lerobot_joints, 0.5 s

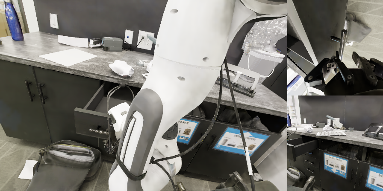R joints 44 42 2 -143 15 227 -53, 428 362 -101, 56 34 -75, -83 24 -51, 43. Camera 32 367 358, 82 -24 -52, -18 -97 18
{"j1.pos": 43.6, "j2.pos": 42.4, "j3.pos": 2.5, "j4.pos": -142.6, "j5.pos": 15.1, "j6.pos": 226.8, "j7.pos": -52.6, "grip.pos": 49}

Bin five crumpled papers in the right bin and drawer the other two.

{"j1.pos": 43.4, "j2.pos": 37.1, "j3.pos": 3.4, "j4.pos": -148.2, "j5.pos": 15.8, "j6.pos": 227.3, "j7.pos": -52.3, "grip.pos": 53}
